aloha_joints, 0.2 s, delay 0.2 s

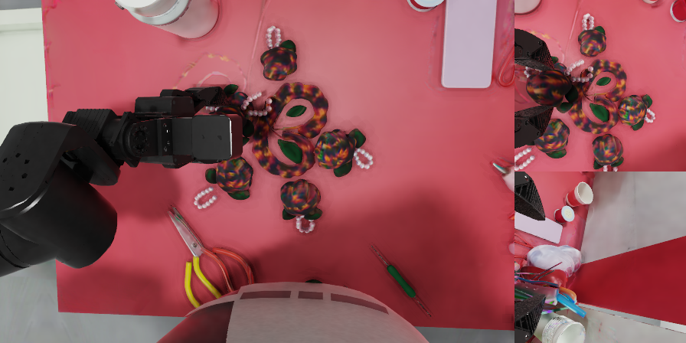R joints 58 -8 -49 -159 -30 44 32, 264 -351 255, 79 18 -59, 23 -97 0, 92. L joints -11 56 -54 -140 -11 63 -51, 231 116 71, 0 -37 -93, -100 0 0, 44. Camera 282 -24 870, -15 12 -98, -1 -99 -12
[-0.200, 0.973, -0.947, -2.449, -0.197, 1.106, -0.888, 0.47, 1.019, -0.137, -0.855, -2.767, -0.516, 0.772, 0.557, 1.00]

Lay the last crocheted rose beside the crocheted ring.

[-0.403, 0.483, -1.141, -2.256, -0.309, 1.492, -0.857, 0.24, 1.019, -0.137, -0.855, -2.767, -0.516, 0.772, 0.557, 1.00]
